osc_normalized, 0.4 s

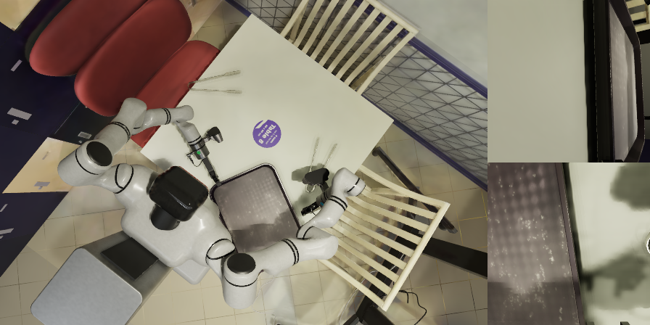R 245 -383 72, -40 -5 -91, 76 -58 -30, 29. L 122 -19 27, -39 -78 -49, -26 -42 87, 6. Camera 177 -100 1261, 6 4 -100, 60 -80 1

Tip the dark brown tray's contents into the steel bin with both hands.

[0.276, 0.140, 0.072, -0.009, -0.147, -0.182, 0.09, 0.003, 0.196, 0.008, 0.007, 0.001, 0.133, 1.00]
